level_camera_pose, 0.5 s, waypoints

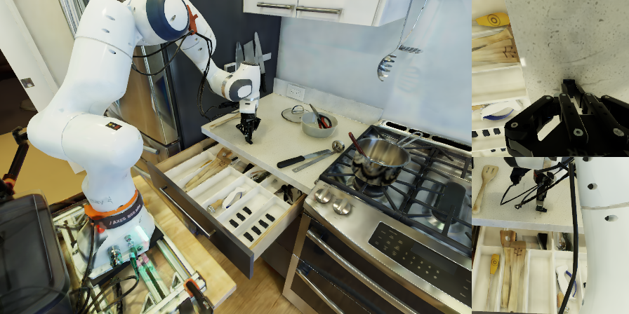R 53 612 934, 1 100 0, 81 0 59, 17. Camera 638, -1 62 79, 100 1 0
R513653484501600500581500559017

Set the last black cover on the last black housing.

R513654484501600500581499558000
